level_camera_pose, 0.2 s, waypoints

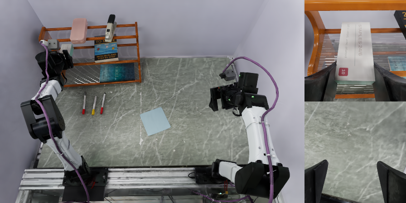R 318 745 432, -18 77 62, 96 0 28, 84. L -454 738 697, -6 18 98, 100 0 6, 54. Camera 952, 1 86 50, 100 -1 0
R580686358482577562596500528084 L386685424494518598600500506054

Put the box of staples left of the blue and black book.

L385687428491521597600500510014
